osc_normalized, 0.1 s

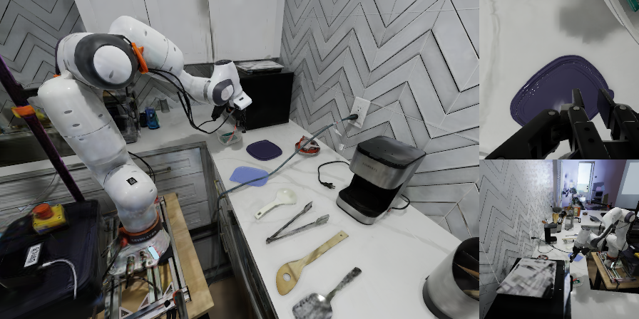R 533 233 133, 31 12 -94, 54 79 28, 22. Camera 115 -564 573, 36 74 -57, 89 -45 -2

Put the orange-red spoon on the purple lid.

[0.000, 0.091, 0.004, -0.047, 0.004, 0.196, 0.49]
